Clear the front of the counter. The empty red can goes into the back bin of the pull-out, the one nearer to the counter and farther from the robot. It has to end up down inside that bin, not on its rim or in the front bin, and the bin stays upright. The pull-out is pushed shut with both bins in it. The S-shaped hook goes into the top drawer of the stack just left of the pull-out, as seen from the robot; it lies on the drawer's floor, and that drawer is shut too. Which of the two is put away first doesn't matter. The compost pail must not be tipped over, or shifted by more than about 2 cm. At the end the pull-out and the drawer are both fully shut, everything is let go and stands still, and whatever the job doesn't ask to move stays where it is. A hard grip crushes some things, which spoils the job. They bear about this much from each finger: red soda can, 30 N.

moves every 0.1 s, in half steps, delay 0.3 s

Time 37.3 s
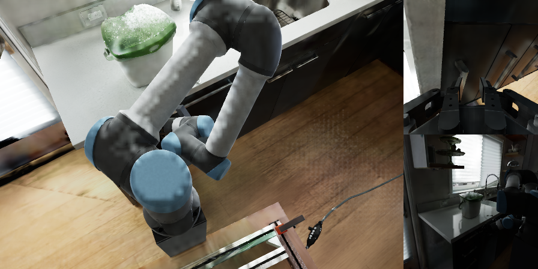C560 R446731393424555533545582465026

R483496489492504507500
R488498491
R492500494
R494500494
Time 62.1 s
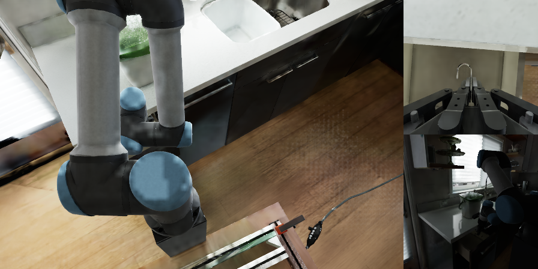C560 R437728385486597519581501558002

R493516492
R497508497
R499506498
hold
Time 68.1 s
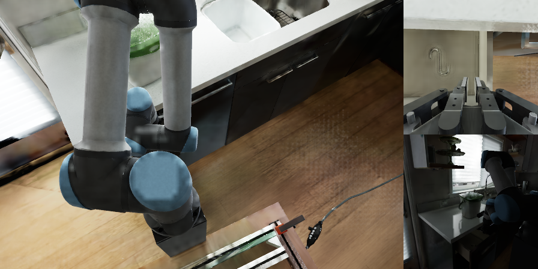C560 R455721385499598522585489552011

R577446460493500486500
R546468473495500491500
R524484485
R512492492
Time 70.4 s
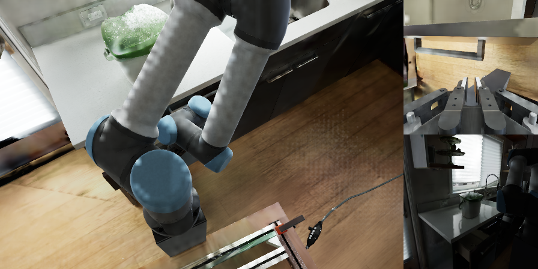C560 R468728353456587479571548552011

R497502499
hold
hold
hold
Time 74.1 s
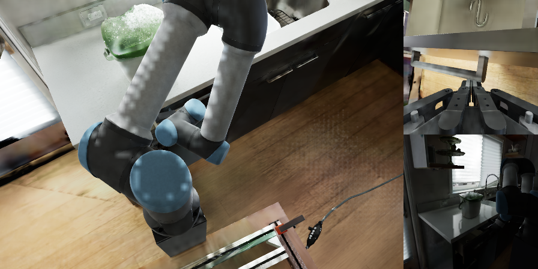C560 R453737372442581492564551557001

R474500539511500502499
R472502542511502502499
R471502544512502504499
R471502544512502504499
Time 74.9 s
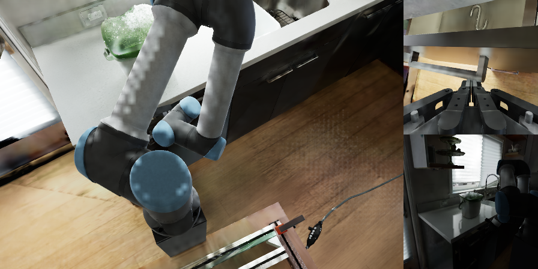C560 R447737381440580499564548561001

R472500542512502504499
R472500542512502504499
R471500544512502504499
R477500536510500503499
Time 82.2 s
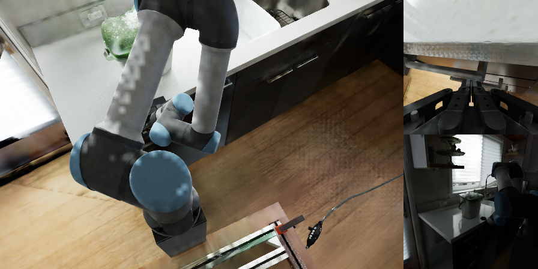C560 R439738395438578511563541566001

hold
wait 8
R505498490497500499540
R510496480497500499540
R512494474497500499540
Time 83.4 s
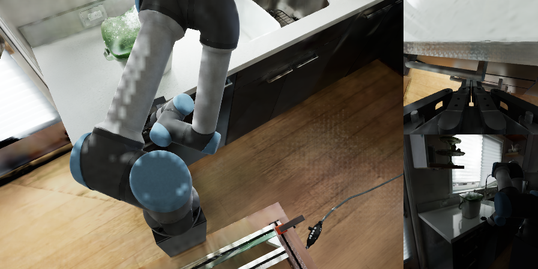C560 R439738395437577511563541566001

R514484474499500498540
R515474476499500498540
R513466478500500500540
R513460478500500500540
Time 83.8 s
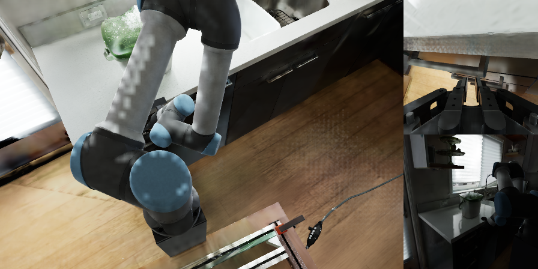C560 R440737393438577511563542566020

R513458478500500500540
R513456478500500500534
R512458481499500498521
R512458481499500498507
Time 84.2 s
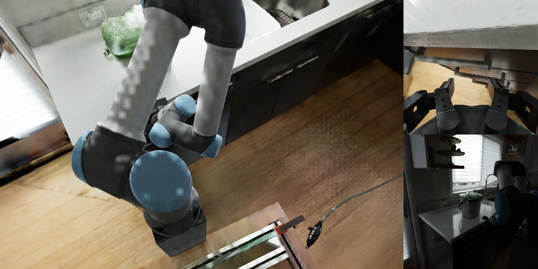C560 R441734390437577511563541566058

R512458481
R512458481
R514456480
R514456480
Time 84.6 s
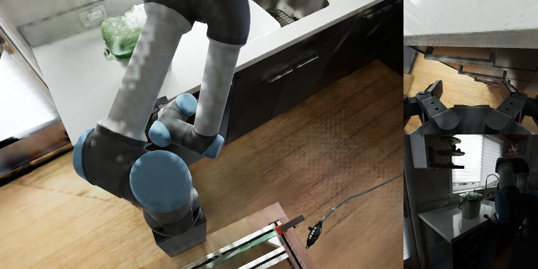C560 R443729388438577511563541566085

R513456478
R512458481
R509468484
R507480489
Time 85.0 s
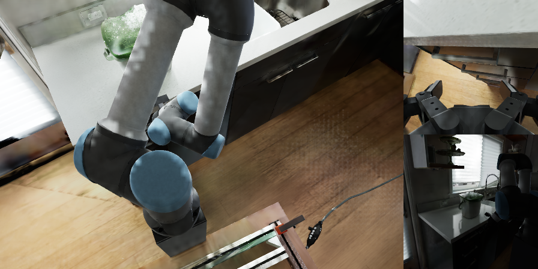C560 R444724386438577511563541566085

R504488494
R503494497
R501496497
hold
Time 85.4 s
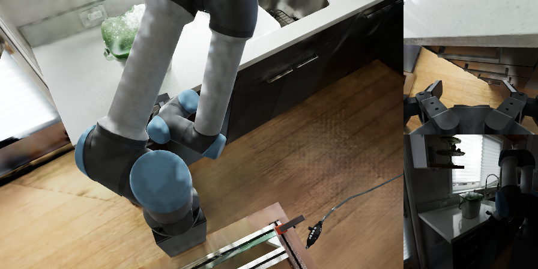C560 R445719384438577511563541566085

hold
hold
hold
hold
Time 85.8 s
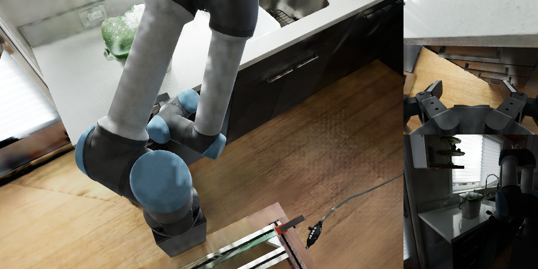C560 R445719383438577511563541566085

hold
hold
hold
hold
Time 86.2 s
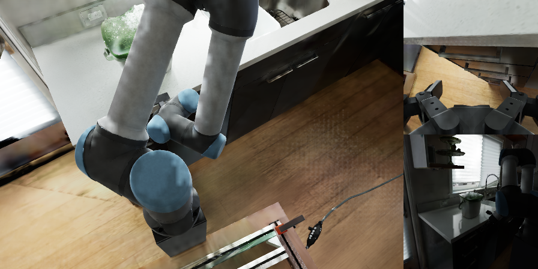C560 R446719383438578511563541566085

hold
hold
hold
hold
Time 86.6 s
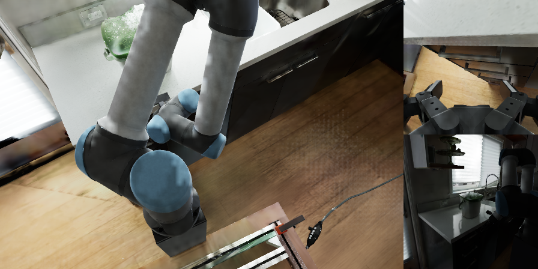C560 R446719383438578511563541566085

hold
hold
hold
hold
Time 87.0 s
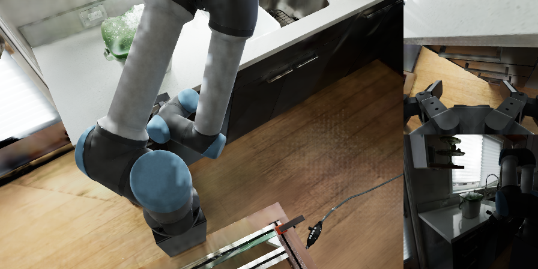C560 R445719383438578511563541566085

done
